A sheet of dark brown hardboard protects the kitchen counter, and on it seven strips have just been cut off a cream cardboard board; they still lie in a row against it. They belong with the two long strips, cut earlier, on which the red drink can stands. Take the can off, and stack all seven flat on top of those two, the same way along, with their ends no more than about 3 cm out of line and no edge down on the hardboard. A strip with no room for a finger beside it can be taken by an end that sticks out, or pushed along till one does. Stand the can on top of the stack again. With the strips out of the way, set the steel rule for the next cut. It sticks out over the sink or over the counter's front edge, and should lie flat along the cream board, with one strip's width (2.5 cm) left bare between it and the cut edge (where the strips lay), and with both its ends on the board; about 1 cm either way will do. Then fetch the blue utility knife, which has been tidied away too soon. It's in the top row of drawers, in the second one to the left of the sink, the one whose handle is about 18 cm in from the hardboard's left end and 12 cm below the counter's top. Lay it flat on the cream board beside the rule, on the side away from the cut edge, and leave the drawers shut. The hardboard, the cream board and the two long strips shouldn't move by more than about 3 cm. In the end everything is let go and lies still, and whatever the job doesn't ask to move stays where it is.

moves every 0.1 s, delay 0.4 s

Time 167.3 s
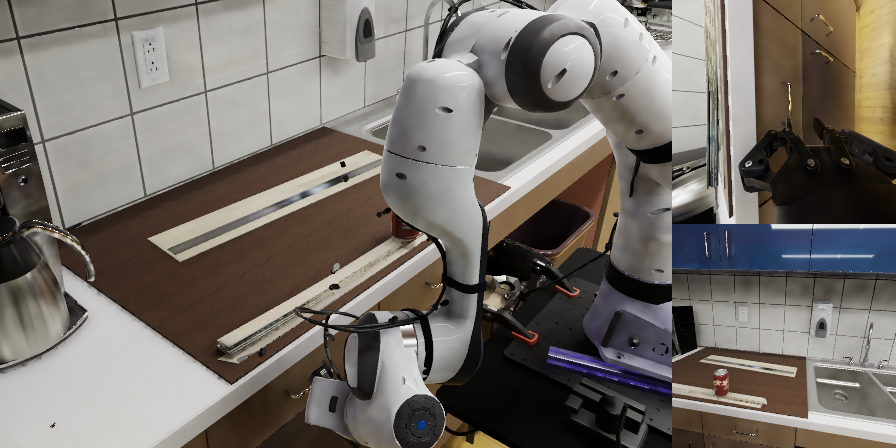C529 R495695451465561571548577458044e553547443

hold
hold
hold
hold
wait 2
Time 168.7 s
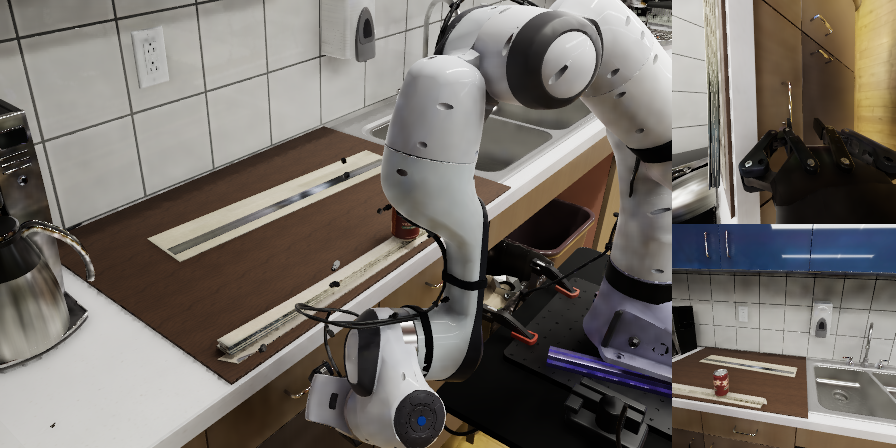C529 R495694451465561570548577458043e554547443

R492511516503501503500
R492511512502501502500
R491511509
R491510505
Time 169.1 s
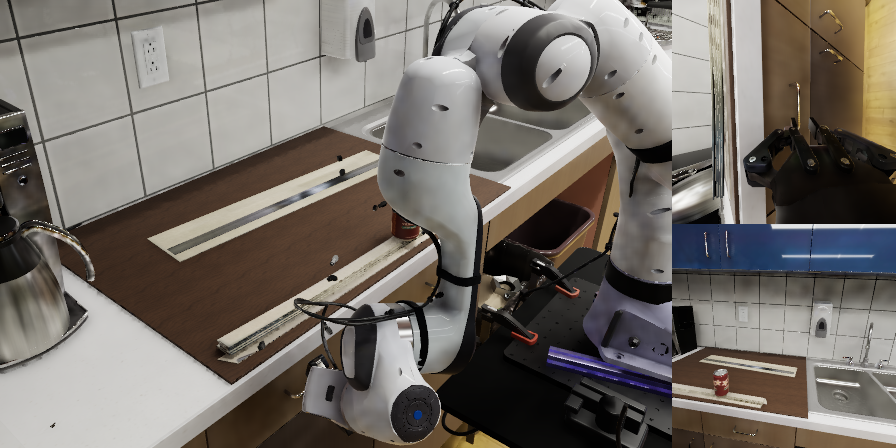C529 R492694457462558572546579460028e553547444

R491511505501500502500
R491512505
R491514506
R490514506
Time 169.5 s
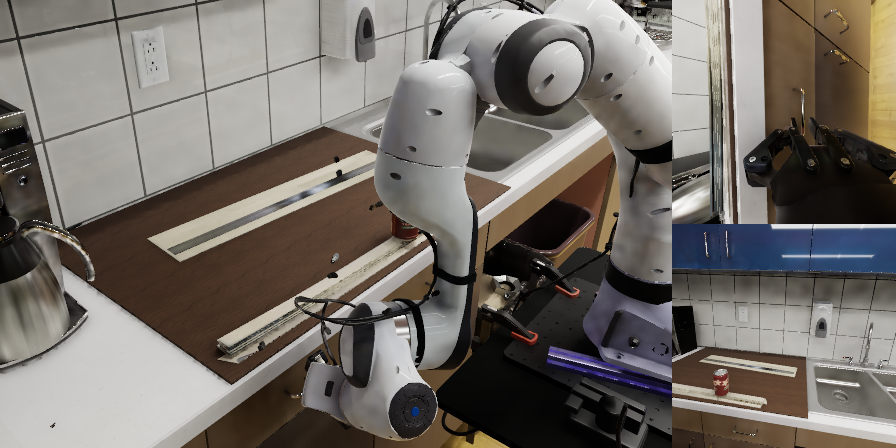C529 R491695462462557573545580461028e552548445

R491513504
R492512501
R493510500
R493509499
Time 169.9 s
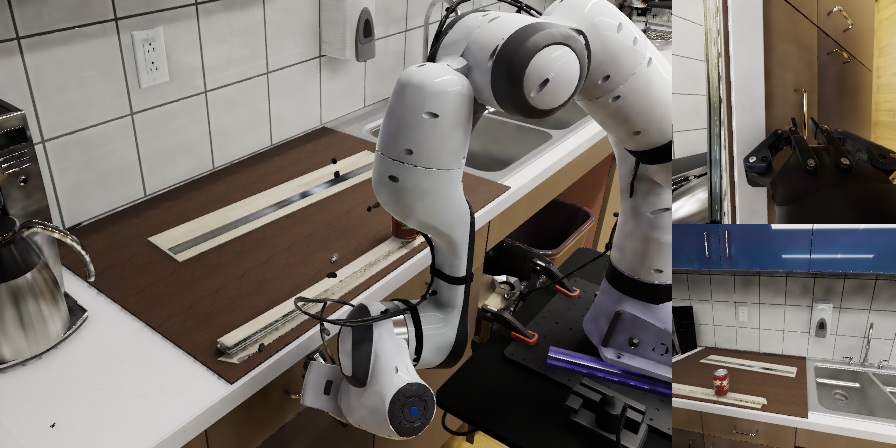C529 R490696464461556573545581462028e551549445

R493509499
R494509499
R495508499
R497506499
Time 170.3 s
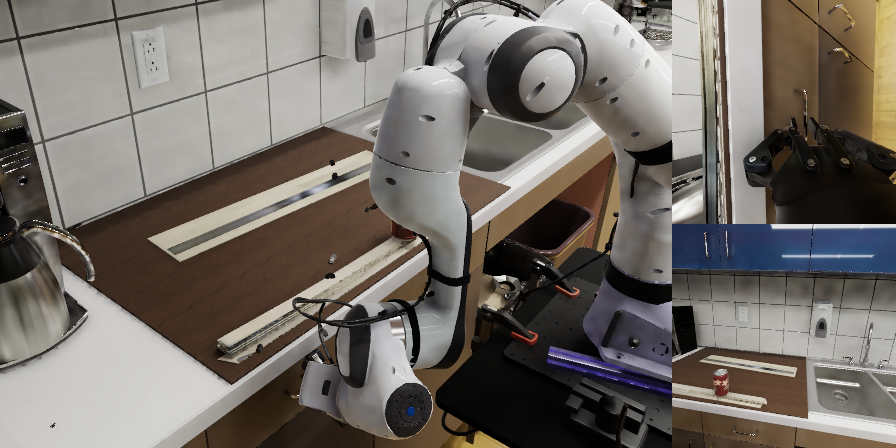C529 R490697464461556573545581462028e551551446

R498503499
hold
hold
R500497500
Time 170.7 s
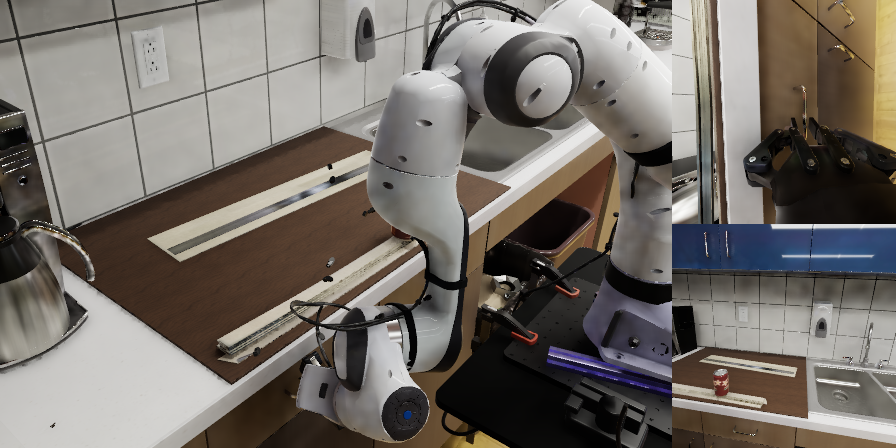C529 R488699464461556573544581461028e550552445

R501497500
R501497500
R501497500
R501498500
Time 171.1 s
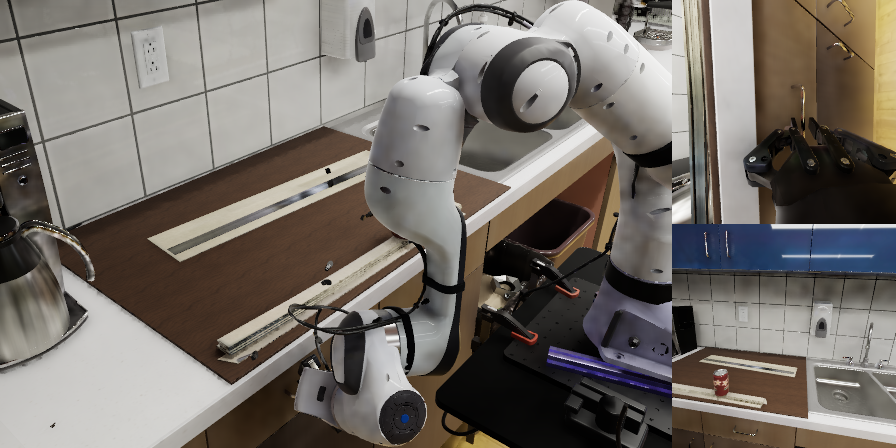C529 R488700464461556573544581461028e550553445

R501498500
R501498500
R501498500
R501498501
R501498501
R501498501
R501498501
R501498500
R501498500
R501498500
R501498500501500501472
R501499501501500501472
R501499501501500501474
R500499501501500500484
R499498501501500500493
R499498501501500500493
R499498501501500500493
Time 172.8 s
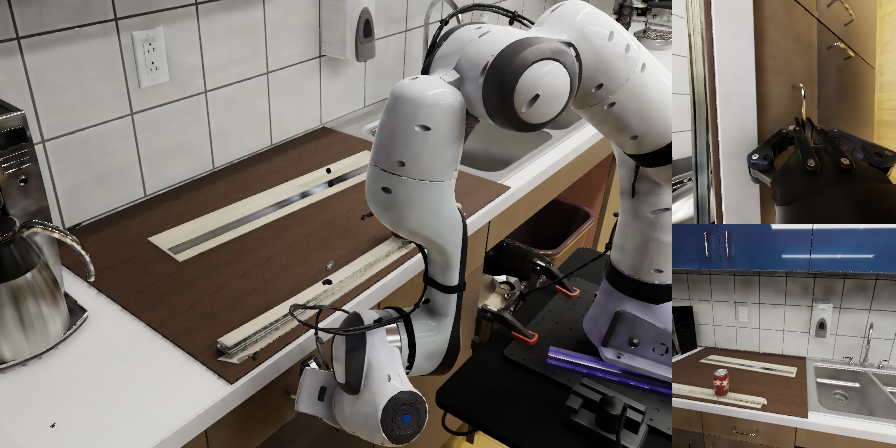C529 R488700464461556573544581462012e550553445

R499498501
R499498501
R499498501
R499498501
R507498494499500498493
R516498487497500495493
R525499479494500493493
R534499471492500490493
R540499465490501488493
R543499462488501486493
R544499462487501486493
R543499463487500486493
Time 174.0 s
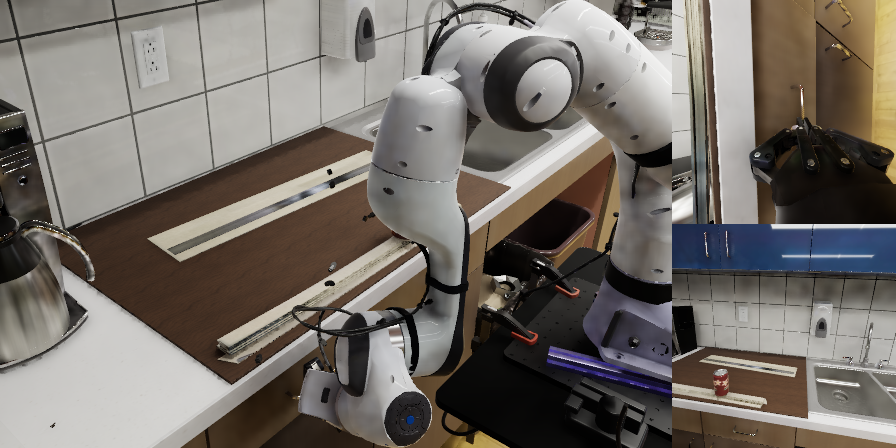C529 R491700462461557572545580461007e550552445

R542500464486500486493
R541500464486500486493
R540500465487500487493
R537500467487500488493
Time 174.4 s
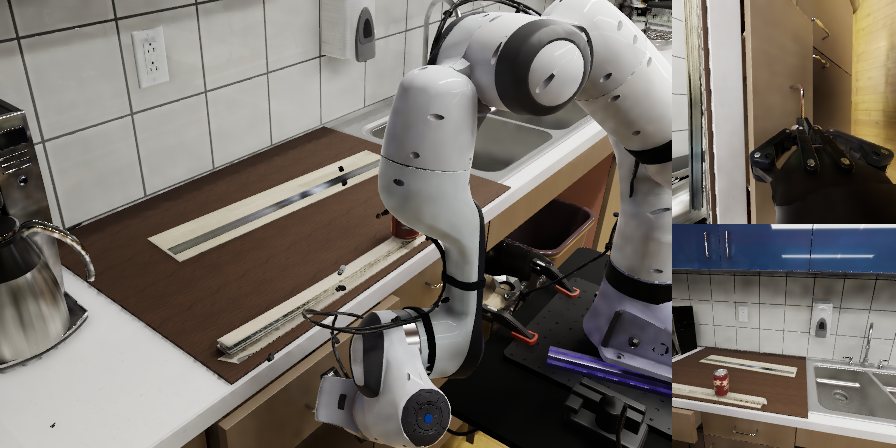C529 R499700454466564569551574456007e552549445

R533500471489500489493
R530500474490500490493
R526500477491500491493
R523500479491501492493
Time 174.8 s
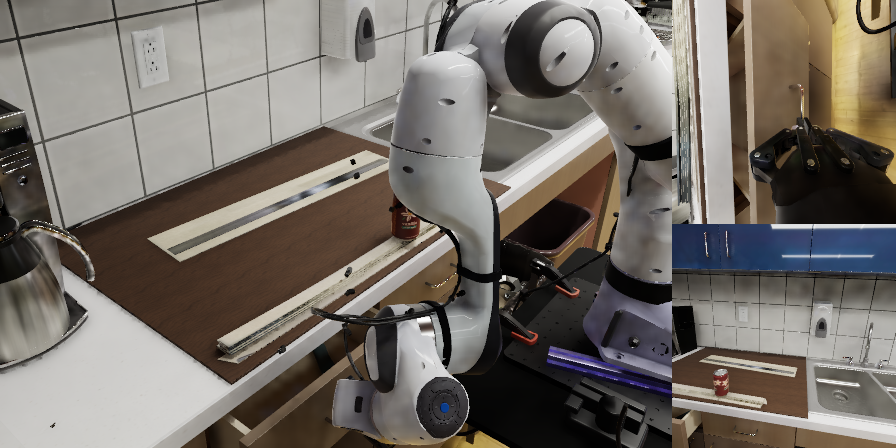C529 R509700446472573563558565451007e554544446

R521500481492501492493
R518500484492501493493
R517500485493501493493
R518500484493501493493
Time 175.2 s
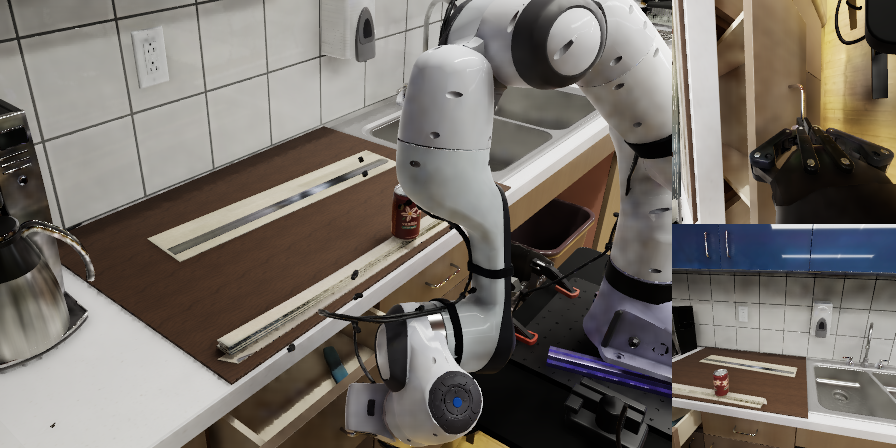C529 R514700442475576560560561448007e555543446

R519500483493501493493
R519500483493501493493
R518500484493500494493
R516500486493500494493
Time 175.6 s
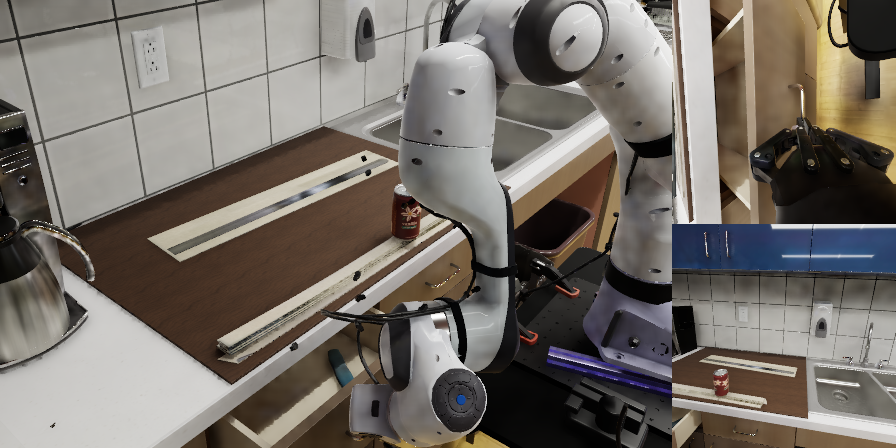C529 R516700440476578558562559447007e555542447

R514500487494501494493
R513500488494501495493
R512500489494501495493
R512500489494501495493
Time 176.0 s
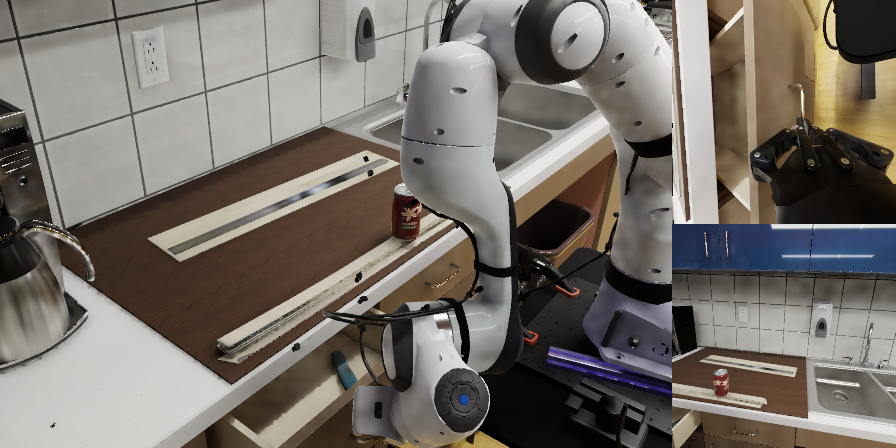C529 R517700439477578558562557447007e556542447

R511500490495501495493
R509500492496501497493
R505500495
R501500498
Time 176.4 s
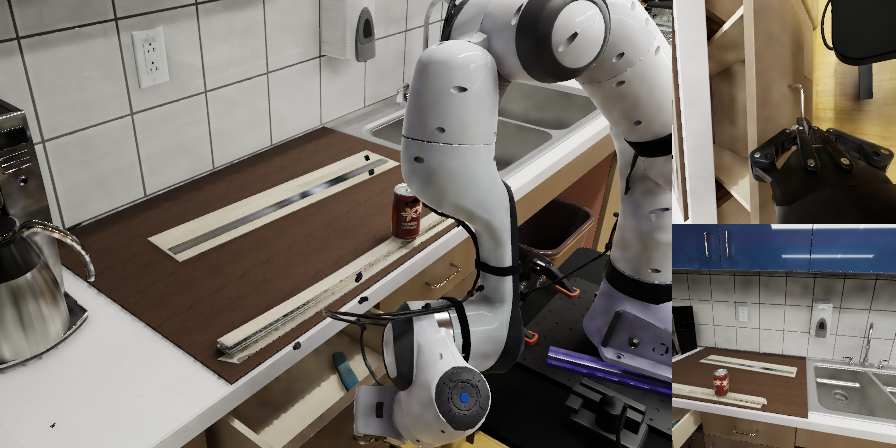C529 R518700438479580556563555445007e556541447

hold
R497500502
R497500502
R497500502500500501514
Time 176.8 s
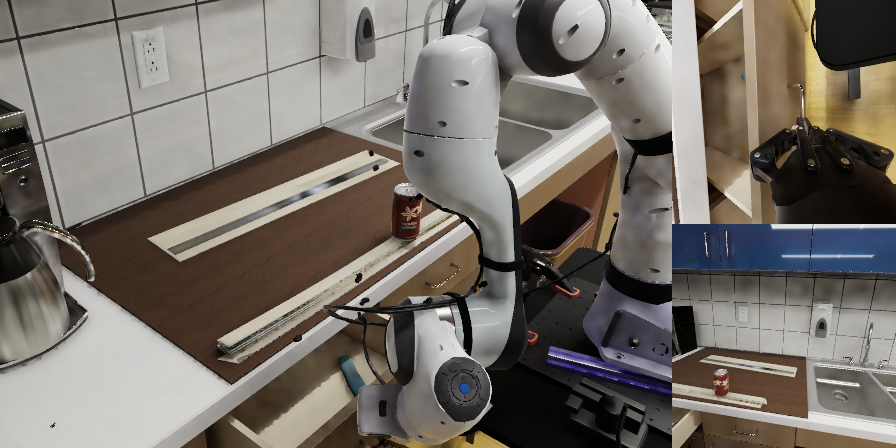C529 R521700435482583553565551443007e556540448

R497500502500500501513
R497500502500500501512
R497501501
R498502500
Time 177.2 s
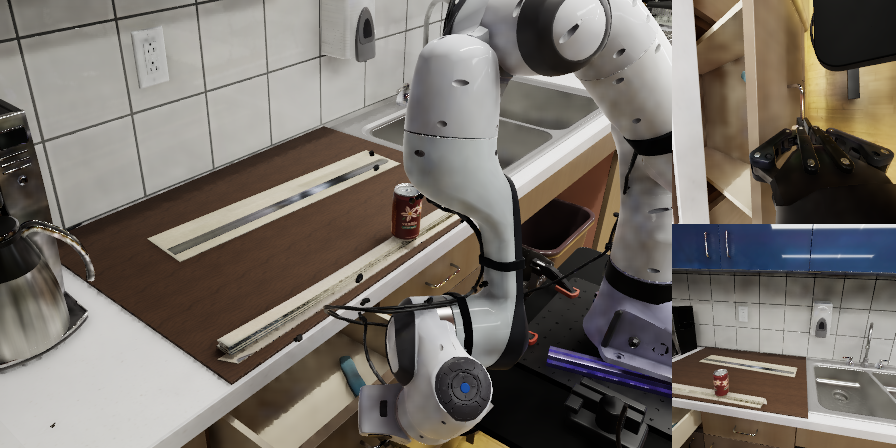C529 R521700435482583553565551443007e556540448

R498503500
R498503500
R498503500
R498503500
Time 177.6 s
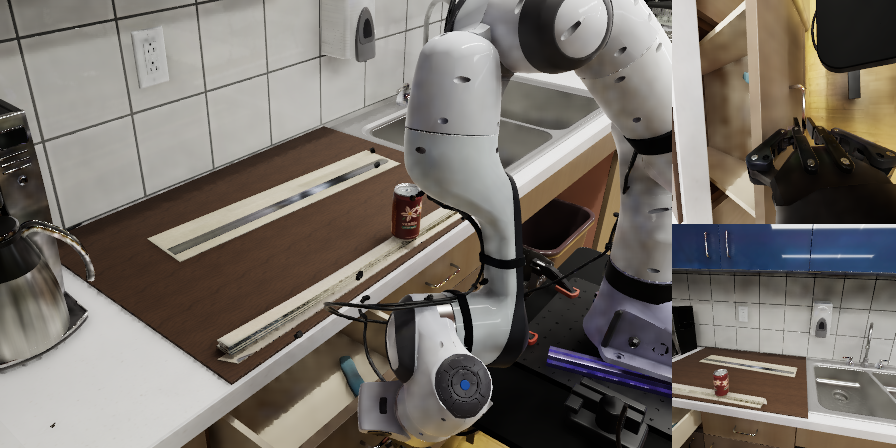C529 R521699436481583553565551443019e557539448

R498503500
R498503500
R501493493494497500500
R503483487488495499500
R505474489486500501500
R506466495487505503500
R507463501490512505500
R509465503493518506500
R511467504494523506500
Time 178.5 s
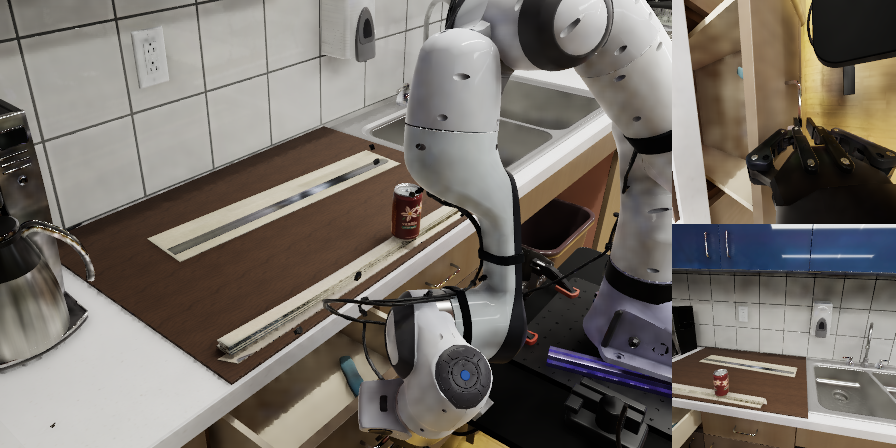C529 R521699433482587547566546440019e558538450

R512469504495525505500
R511470505495526505500
R511471507495526506500
R510473508495526506500
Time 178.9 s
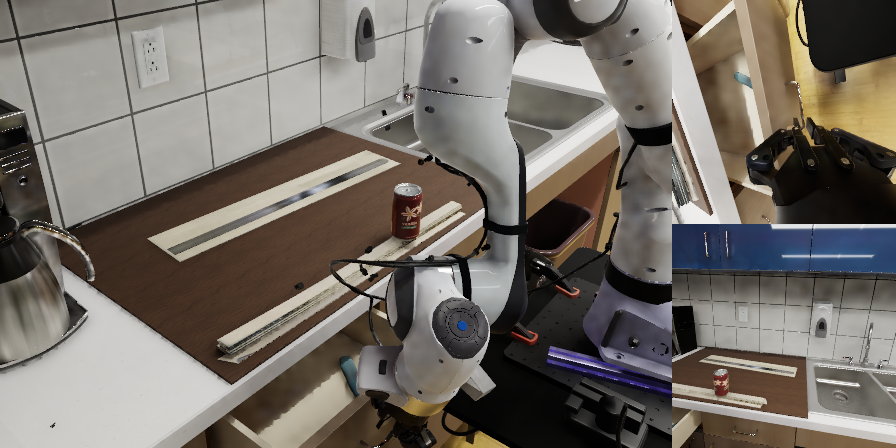C529 R521691432483591539556542428019e563530455

R510474509495526506500
R509476510495526505500
R508477511495526505500
R508478512495526506500
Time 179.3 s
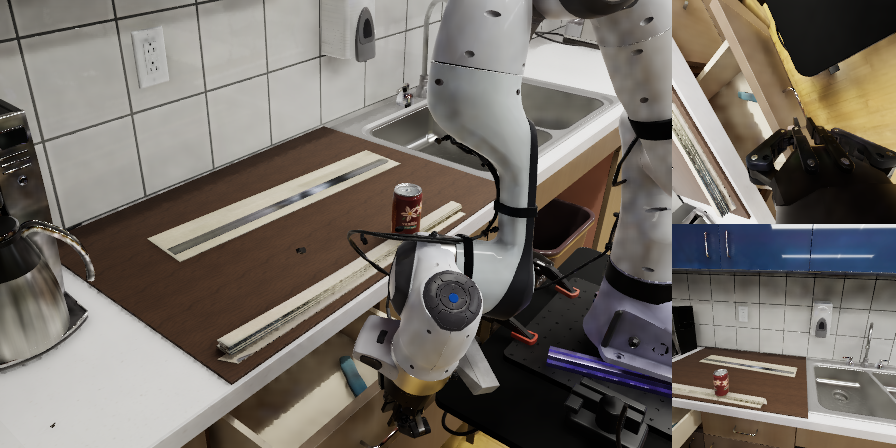C529 R523685434487592537533539414019e568525457

R507479513495526506500
R507481514495526506500
R506482515495526505500
R505484517495526505500
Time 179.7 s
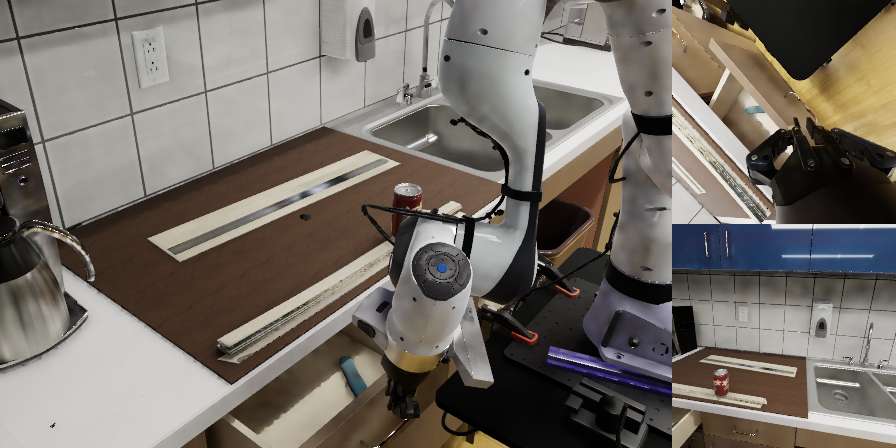C529 R523679437492594534504535406019e574520459

R504485518495526505500
R503487520495526506500
R502488522495526506500
R502490523495526505500
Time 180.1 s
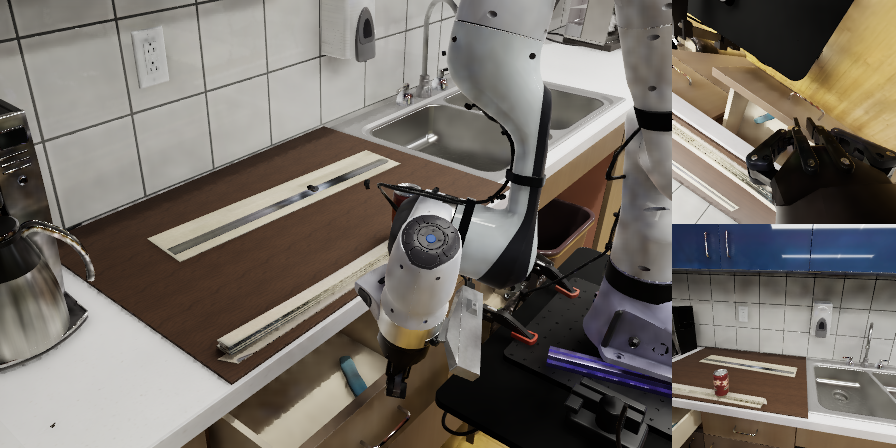C529 R523675441495595531480529406019e578517461

R501491523495526505500
R501492522495526505500
R500492521495526505500
R501493520495526505500
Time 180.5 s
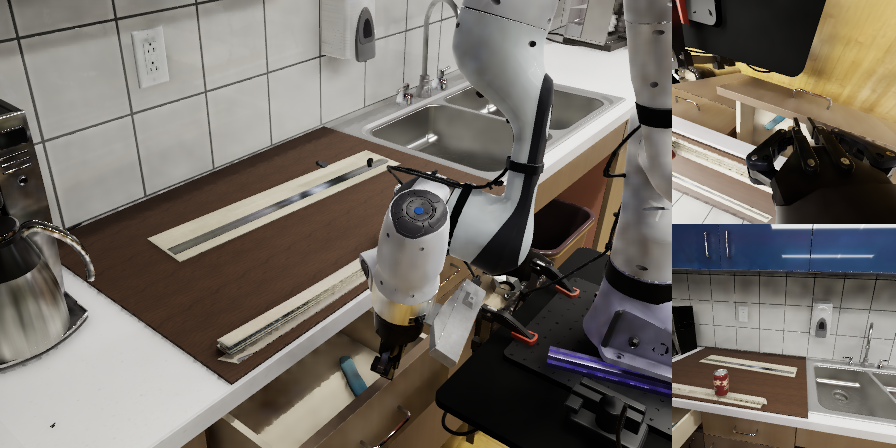C529 R522672447497597526452521415019e581515464

R501494519495526505500
R501496518495526505500
R501498517495526505500
R501501515495526505500
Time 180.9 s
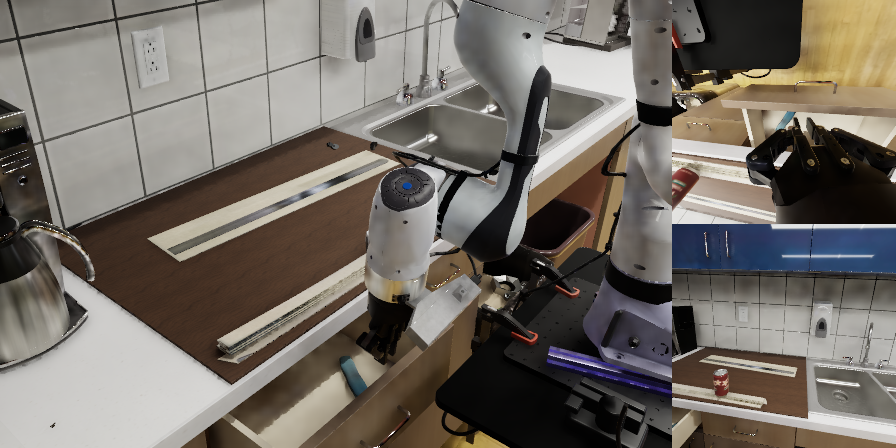C529 R521671453497598521433514427019e583514466

R501503514494527505500
R500511515496521503500
R499518515497514502500
R498521513498508500500
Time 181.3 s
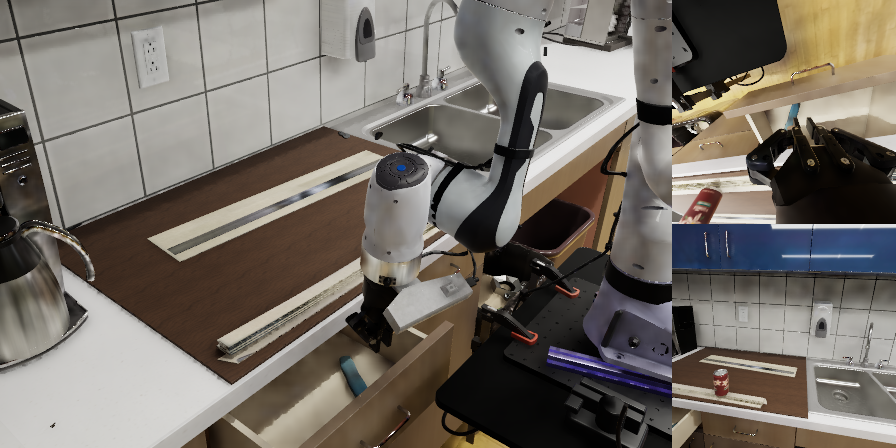C529 R519671459496599516414505449019e584514468

R497524508499504499500
R495524504
R493522501
R493520499
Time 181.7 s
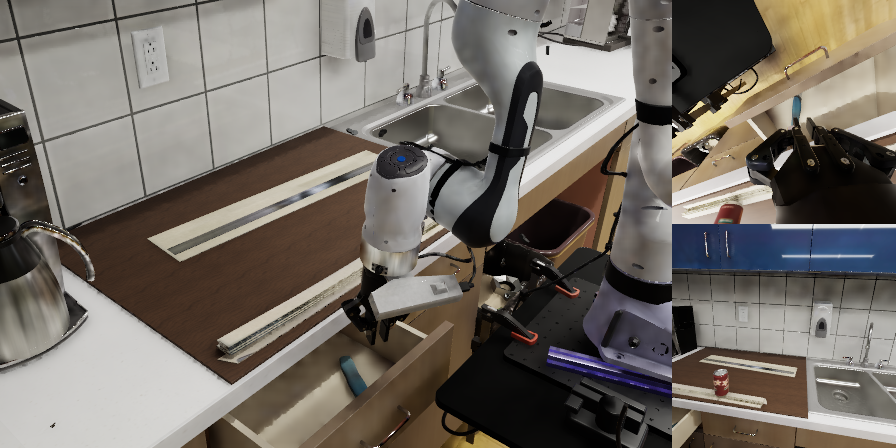C529 R519673464495599513407500464019e583515470

R493517499
R494516499
R494515500
R494514500
